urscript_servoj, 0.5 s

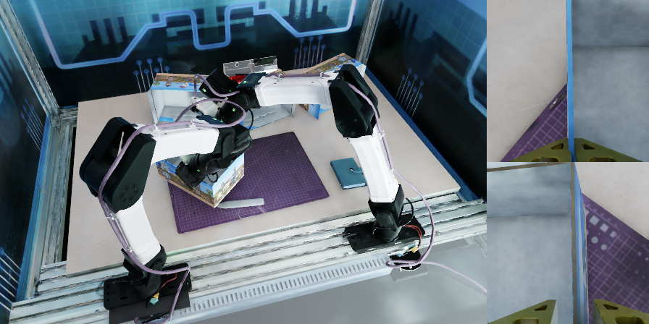R joints 48 119 99 -39 -4 9, 340 92 118, 30 43 -85, 66 -73 -14, 19. L joints -54 89 59 -65 -42 -98, 232 176 117, 51 45 -74, 67 -74 1, 2. Camera -438 176 856, 67 -16 -73, -24 -97 -1
servoj([0.8411, 2.0686, 1.7257, -0.6748, -0.0613, 0.1595]) # right
rq_move(203) # right
servoj([-0.9403, 1.5447, 1.0321, -1.1270, -0.7267, -1.7068]) # left
rq_move(250) # left

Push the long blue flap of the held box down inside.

servoj([0.8394, 2.0725, 1.9561, -0.9016, -0.0615, 0.1569]) # right
rq_move(180) # right
rq_move(255) # left
